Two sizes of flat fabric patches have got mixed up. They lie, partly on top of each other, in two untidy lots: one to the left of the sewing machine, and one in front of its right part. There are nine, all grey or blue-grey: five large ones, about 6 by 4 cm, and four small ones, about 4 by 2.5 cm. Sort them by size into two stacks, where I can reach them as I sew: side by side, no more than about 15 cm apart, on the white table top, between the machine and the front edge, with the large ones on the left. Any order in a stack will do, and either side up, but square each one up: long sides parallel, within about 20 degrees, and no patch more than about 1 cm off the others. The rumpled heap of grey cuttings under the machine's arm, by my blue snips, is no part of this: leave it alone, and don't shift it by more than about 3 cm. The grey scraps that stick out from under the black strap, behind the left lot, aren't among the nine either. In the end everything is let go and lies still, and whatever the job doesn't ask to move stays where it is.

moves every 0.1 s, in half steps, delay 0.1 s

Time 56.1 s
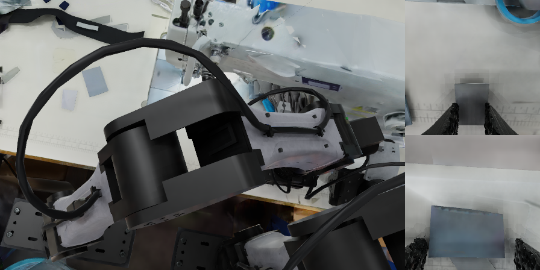C573 R592678279504593537599501486071 L555676282499600501599501486023

hold
hold
R498502498500500500495 L498500500500500500514
R498502498500500500495 L498498500500500500514
R498502500500500500495 L498480500498500498508
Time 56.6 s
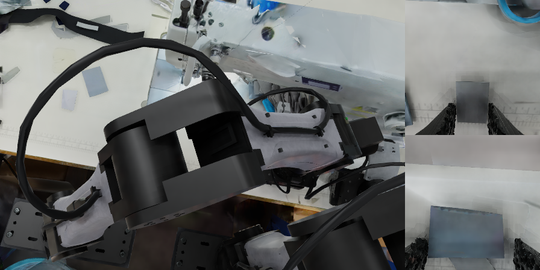C573 R592678279504593537599501486069 L554676281498600501599502486032

R498502498498500500495 L498460500495500497500
R498502498498500500495 L473444498491500494500
R498502498498500500495 L450428496485500489500
R500502498498500500495 L448426497485500487500
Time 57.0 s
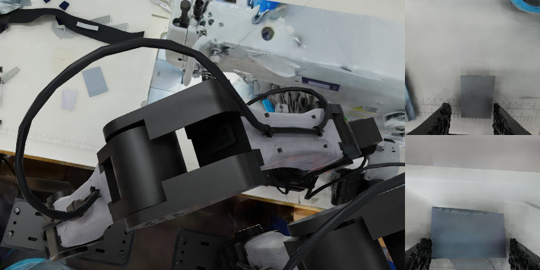C573 R592678279504593537599501486062 L553675280498600498599502486036

R500502498498500500495 L434432496487500488500
R500502498498500500495 L426450489490502490500
R499502496498500500495 L423464485491502494500
R499502496498500500495 L424462487495502497500
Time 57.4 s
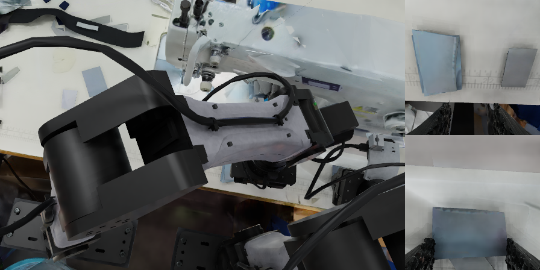C573 R592678279504593538599501486058 L542669278501600491599498488036

R499502496498500500495 L426460489500502498500
R499502496498500500508 L415462485502502502500
L435466491
L431470500
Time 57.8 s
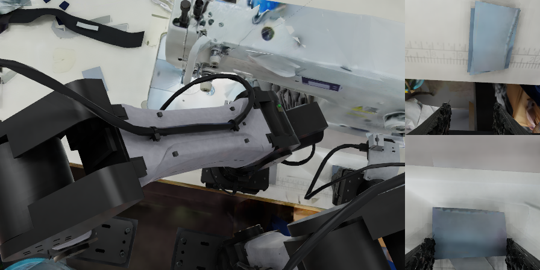C573 R592678279504593538599501486058 L530666275500599490599499489036

L424476506502502502500
L403478504
L429476505
L428478507502506500500
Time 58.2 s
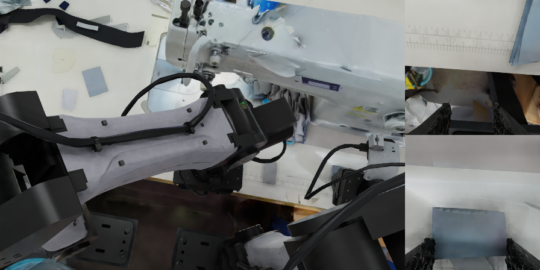C573 R592678279504593538599501486058 L519664275499599489600500491036

L422484510502506500500
L402486512502506502500
R498492498 L399484517504506501500
R498484498 L401484523504508501500
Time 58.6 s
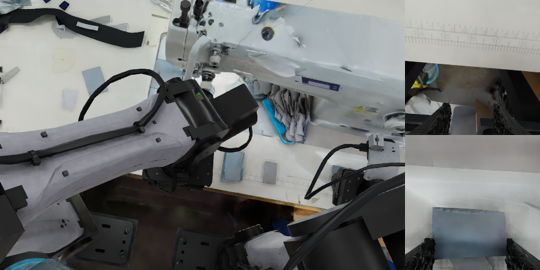C573 R592678279504593538599501486058 L508664276500599489600499493036

R498482498 L420488519505510503500
R498466498 L424490528507512505500
R498450498 L426492538509512506500
R500434500 L423492559511508506500
